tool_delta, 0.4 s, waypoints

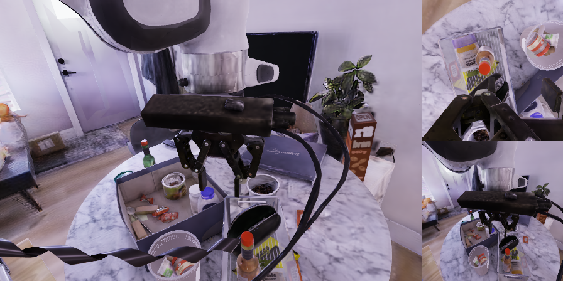R -6 251 307, -4 100 -4, -95 -2 31, 58. Camera 568, -4 46 89, 100 9 0

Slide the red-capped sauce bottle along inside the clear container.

R482459516502494492501
